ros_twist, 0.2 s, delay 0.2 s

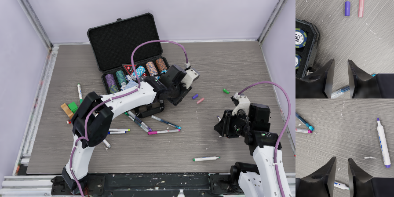R 201 -251 101, 64 39 -67, 20 -92 -34, 21. L 341 -101 95, 41 -51 -76, -78 -63 0, 21. Camera -159 8 951, 50 2 -86, -1 -100 -3

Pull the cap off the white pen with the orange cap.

right_twist: {linear: {x: -0.005, y: 0.055, z: 0.005}, angular: {x: 0.20, y: 0.01, z: -0.15}}
right_gripper: {position: 0.026}
left_twist: {linear: {x: -0.025, y: 0.144, z: -0.010}, angular: {x: 0.01, y: 0.00, z: 0.05}}
left_gripper: {position: 0.026}
